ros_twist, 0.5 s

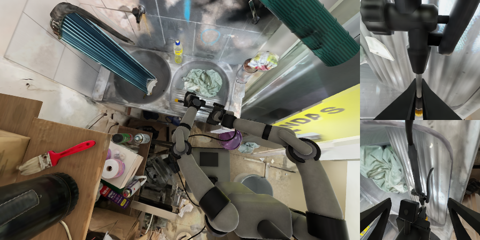R 458 116 84, 43 13 -89, -88 29 -38, 84. L 535 281 -5, 4 24 -97, -98 18 1, 7. Camera 265 290 985, 14 3 -99, 5 -100 -2

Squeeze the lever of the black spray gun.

right_twist: {linear: {x: -0.002, y: 0.000, z: 0.000}, angular: {x: -0.01, y: 0.00, z: 0.00}}
right_gripper: {position: 0.085}
left_twist: {linear: {x: 0.000, y: 0.003, z: -0.011}, angular: {x: -0.02, y: 0.07, z: -0.02}}
left_gripper: {position: 0.000}
